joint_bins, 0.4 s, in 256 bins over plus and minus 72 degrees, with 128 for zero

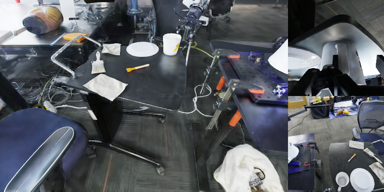R joints -94 48 31 -117 18 131 -139, 327 -343 63, 37 61 -70, -83 56 4, 60. Camera 438 463 377, 10 -71 -70, -99 -13 -1

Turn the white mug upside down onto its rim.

123 157 128 159 131 91 123 173
